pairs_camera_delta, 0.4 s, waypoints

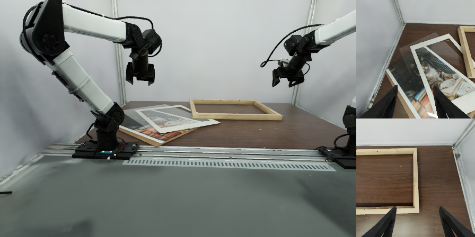R 509 -166 926, 1 52 86, 100 3 -3, 78. L -161 -156 818, -16 41 90, 99 5 15, 67. Camera 303, 0 -95 -31

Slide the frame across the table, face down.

R: position x=-5 y=+11 z=+57 rotation rx=-8.7 ry=-0.9 rz=-0.4 grip=-6 | L: position x=-18 y=+16 z=-13 rotation rx=-5.7 ry=-8.2 rz=-4.9 grip=-10
